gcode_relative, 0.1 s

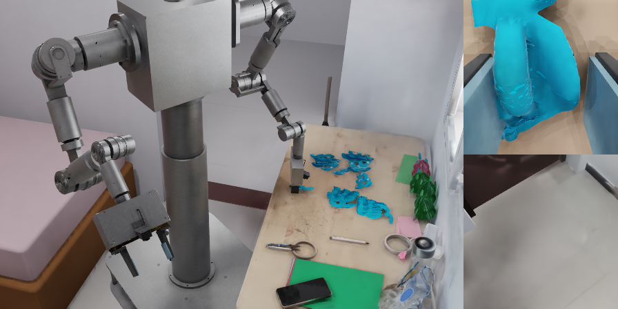R 528 -395 442, 73 1 -68, 2 -100 1, 82. L 123 439 17, 0 0 -100, 77 -64 0, 31. Base. Camera 1309 -738 1307, -67 49 -56, 59 81 0

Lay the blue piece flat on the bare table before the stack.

T2 G91 G1 X0.1 Y-0.2 Z-0.7 A0.0 B0.0 C0.0 S26.7
